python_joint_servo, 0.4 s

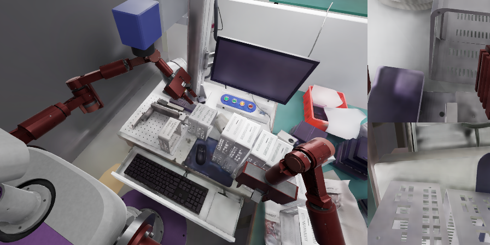R joints 153 -32 -120 -115 94 128 -124, 321 -418 126, -1 2 -100, 7 100 2, 92. L joints 11 87 -21 -49 -100 66 48, 659 -19 137, 5 -71 -71, -100 -7 0, 48. Camera 75 -249 789, 52 25 -81, 44 -90 0
right.servo_j([2.672, -0.560, -2.087, -2.012, 1.644, 2.242, -2.169])
right.gripper.move(0.092)
left.servo_j([0.191, 1.522, -0.370, -0.863, -1.748, 1.145, 0.835])
left.gripper.move(0.048)

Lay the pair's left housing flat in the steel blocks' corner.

left.servo_j([0.187, 1.607, -0.372, -0.715, -1.789, 1.178, 0.971])
left.gripper.move(0.037)
